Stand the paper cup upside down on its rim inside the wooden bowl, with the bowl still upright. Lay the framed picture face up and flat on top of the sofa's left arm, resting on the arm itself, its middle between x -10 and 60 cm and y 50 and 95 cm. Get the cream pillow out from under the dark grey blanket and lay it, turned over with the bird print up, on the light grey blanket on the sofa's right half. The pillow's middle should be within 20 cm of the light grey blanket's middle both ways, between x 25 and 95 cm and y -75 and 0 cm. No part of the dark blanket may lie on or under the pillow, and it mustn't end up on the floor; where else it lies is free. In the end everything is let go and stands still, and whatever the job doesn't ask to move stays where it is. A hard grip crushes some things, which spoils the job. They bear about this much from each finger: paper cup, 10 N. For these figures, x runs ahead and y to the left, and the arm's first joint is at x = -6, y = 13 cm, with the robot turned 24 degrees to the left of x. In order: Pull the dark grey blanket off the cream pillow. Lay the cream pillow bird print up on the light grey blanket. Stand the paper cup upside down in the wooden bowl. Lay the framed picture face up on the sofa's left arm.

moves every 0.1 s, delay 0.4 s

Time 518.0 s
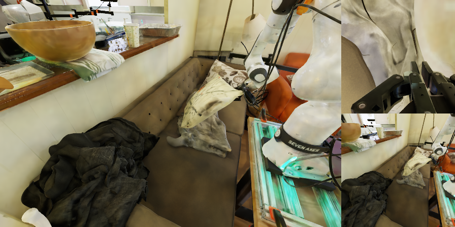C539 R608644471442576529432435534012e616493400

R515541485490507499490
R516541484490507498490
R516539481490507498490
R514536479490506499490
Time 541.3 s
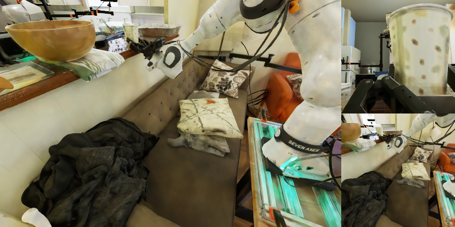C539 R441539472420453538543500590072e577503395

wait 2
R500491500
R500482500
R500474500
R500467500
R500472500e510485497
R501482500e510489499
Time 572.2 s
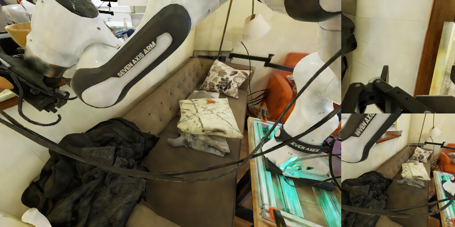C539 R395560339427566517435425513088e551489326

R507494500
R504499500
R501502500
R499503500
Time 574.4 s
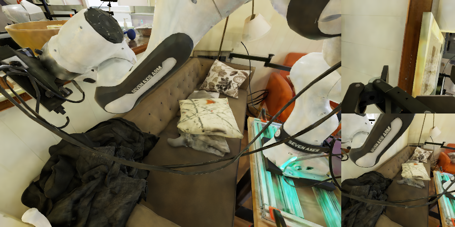C539 R394553341415549518452413509088e551491318

R495495504499501504460
R496494503499501503460
R497495503498501503460
R498497503498501502460
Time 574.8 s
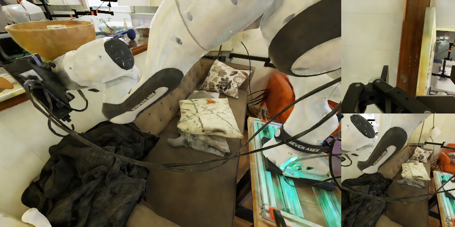C539 R392554343408535519466406505088e547500312

R498499503499501502460
R499500502499500501460
R499500501500500501460
R499500501500500500465
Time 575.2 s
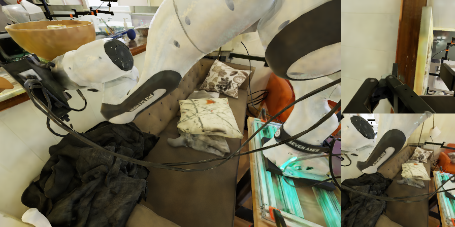C539 R391553344408533519467406505059e547501312

R500499501500500500476
R500502501500500499479
R501503501500500499480
R501503501500500499480
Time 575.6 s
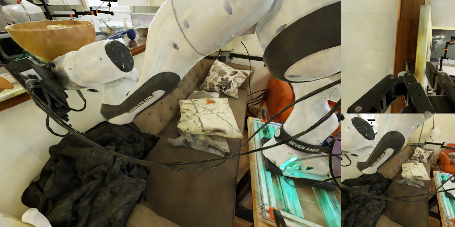C539 R391553344407532519469405506022e546501311

R501503501
R501503501
R501503501
R501503501
R508497497
R516491493
R525483487
R534476482
R543470478
R549467475500500498481
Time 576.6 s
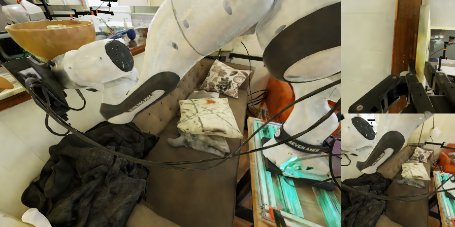C539 R391552344407531519469405506020e546501311

R554467473500500498483
R557468473500500498484
R547479481500500497486
R536489490500500497488
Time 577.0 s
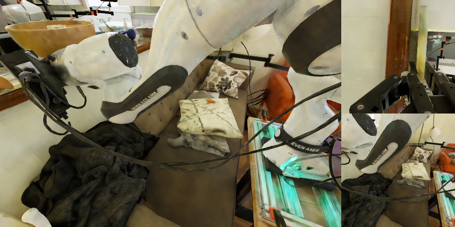C539 R394548341407530519470405506017e550498308

R524493499500500498488
R516491505500500499488
R513492505
R512492504e510490500
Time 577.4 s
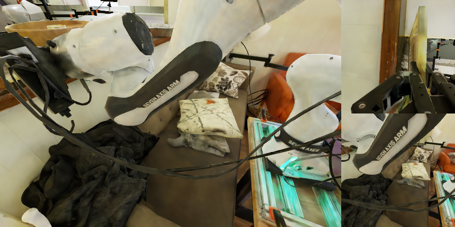C539 R406539332407531519470405506012e560487302

R510493502e509492499
R507493499
R503494496
R500495496
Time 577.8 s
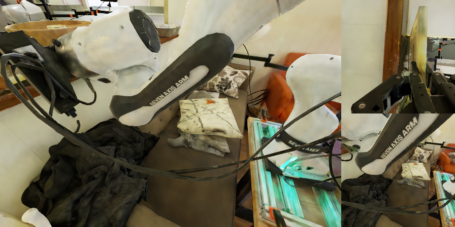C539 R408539333407532519469405507012e563485301

R498496498
R497497499
R497499500
R497499500
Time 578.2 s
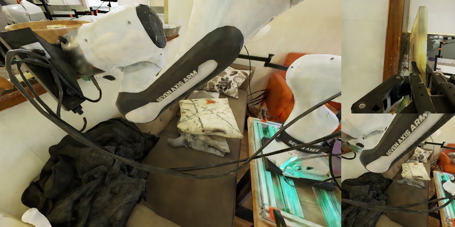C539 R411538333407533519468406506012e565483301

R497499499
R497499500
R497499500
R497499500
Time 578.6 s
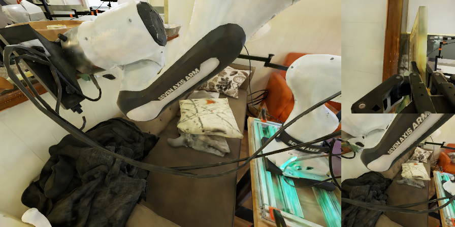C539 R411537333407533519468406507012e565482301

R497499500
R497499500
R497499500
R497500500
R498501501
R498501501
R499501501
hold
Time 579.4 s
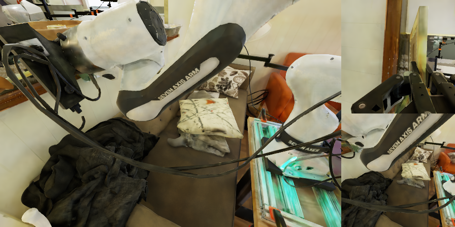C539 R411537333407532518468405507012e565483301

hold
hold
hold
hold
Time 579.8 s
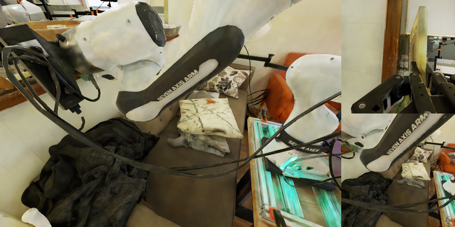C539 R411537333407532519468405506012e565483301

R513495497499500497490
R527490493499500495490
R541486489498500492490
R543490488498500491490
R551496487496500486490
R557502487496500482490
R552507490496499483490
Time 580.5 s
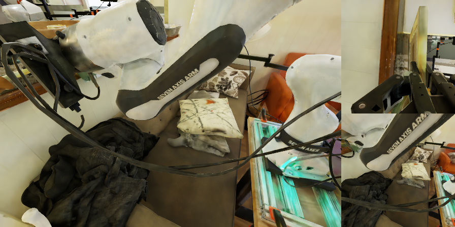C539 R412534333407531519469405505012e567482300

R548518489495498479490
R543530490493498476490
R535542493493498472490
R527547493492497470490
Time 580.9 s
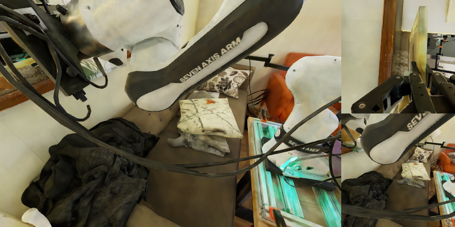C539 R421528330410537521463407507012e577475299

R521550492493493471490
R514545490493490473490
R511538490495486477490e491494535
R511533489495483480490
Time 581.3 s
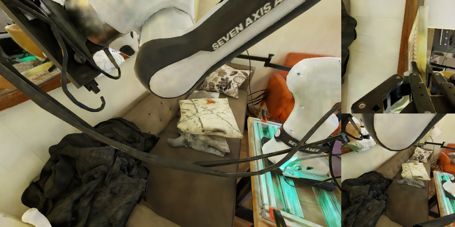C539 R430533329419555521447416513012e586468304

R512531485497478483490
R513532483498474484490
R515531481498471487490
R517530480498470490490
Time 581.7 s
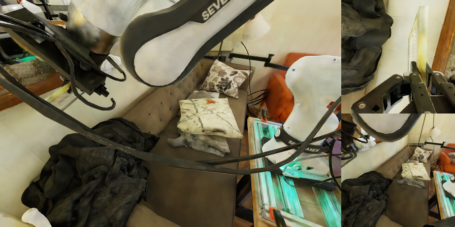C539 R432547330433572516429431514012e583466313

R521528478497469493490
R525526476496469496490
R530525472494469499490
R535523471493469501490
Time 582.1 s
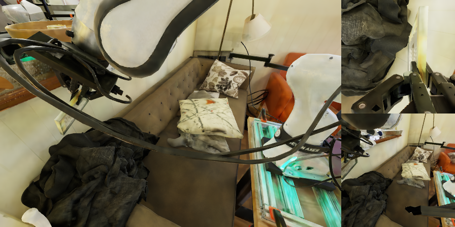C539 R433557330442581504418442500012e579467318

R543523468492469504490
R548520466491469507490
R553517464490470510490
R556515463489470511490
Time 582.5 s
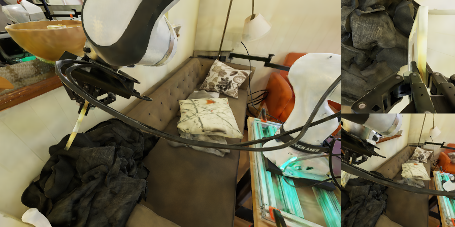C539 R436567328446583487420445478012e576468322

R557513462488470513490
R557511462487471514490
R556511462487472514490
R556511462487473515490
